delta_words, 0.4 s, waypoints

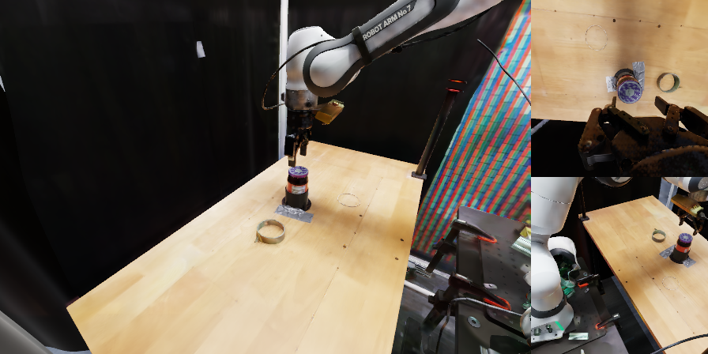R 99 312 613, 2 100 0, -50 1 -87, 86. Camera 486, -1 52 86, 100 1 0

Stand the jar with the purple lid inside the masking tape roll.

R right 4 down 59 away 6 tipleft 1 close 1
